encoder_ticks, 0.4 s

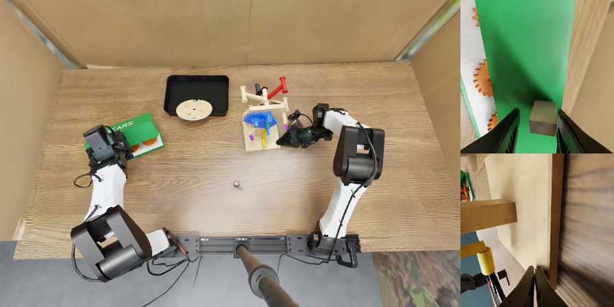R joints -6 130 83 -56 -54 -15, 377 -154 24, -3 81 -58, 3 -58 -81, 0. L joints 28 86 48 -9 2 -87, 360 428 119, 64 28 -71, 66 27 70, 33. Camera 33 34 893, 33 1 -94, -1 -100 -1
1976,3523,2989,1411,1437,1877,0,2361,3025,2597,1951,2076,1060,33

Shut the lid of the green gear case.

1986,3543,2972,1419,1492,1877,0,2391,2938,2347,2217,2118,1076,34
